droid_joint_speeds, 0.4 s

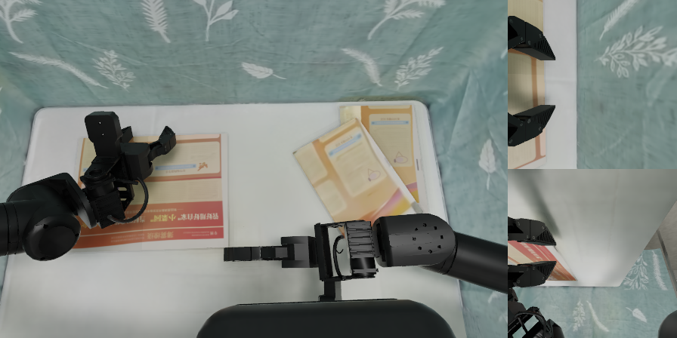R joints -16 -57 63 -128 58 -22 21, 178 69 55, 3 87 -49, 1 49 87, 28. L joints 64 116 18 -130 102 -20 46, 460 255 51, 71 -3 -71, -4 -100 0, 78. Camera 156 29 761, 28 -1 -96, -5 -100 0

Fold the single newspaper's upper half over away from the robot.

[-0.03, 0.04, 0.02, 0.14, 0.03, -0.06, -0.08, 0.75, 0.23, 0.13, 0.10, 0.09, 0.00, -0.16, 0.04, 0.28]
